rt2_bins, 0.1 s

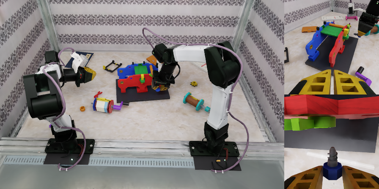R 288 -76 88, 16 24 -96, 10 -97 -23, 22. L 267 225 188, 49 -82 -29, -86 -51 0, 0. Camera -534 -14 820, 73 2 -69, 2 -100 0

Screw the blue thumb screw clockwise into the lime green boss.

0 128 128 128 128 129 127 255 128 128 128 128 128 128 255
